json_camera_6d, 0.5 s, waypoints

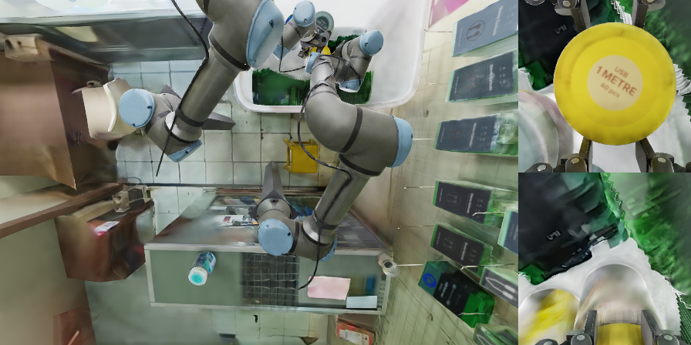R 341 -541 993, -14 -30 94, -48 86 20, 41. L 245 -593 995, 30 -13 94, -48 84 27, 40. Camera 1257, -6 20 -98
{"right": {"position": [0.341, -0.541, 0.993], "rotation": [0.867, 0.423, 0.264, -0.477, 0.856, 0.197], "gripper": 0.041}, "left": {"position": [0.245, -0.593, 0.995], "rotation": [0.826, 0.531, -0.191, -0.476, 0.837, 0.270], "gripper": 0.040}}

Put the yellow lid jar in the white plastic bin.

{"right": {"position": [0.341, -0.540, 0.992], "rotation": [0.868, 0.418, 0.269, -0.475, 0.857, 0.200], "gripper": 0.040}, "left": {"position": [0.245, -0.593, 0.993], "rotation": [0.821, 0.536, -0.195, -0.479, 0.834, 0.273], "gripper": 0.040}}
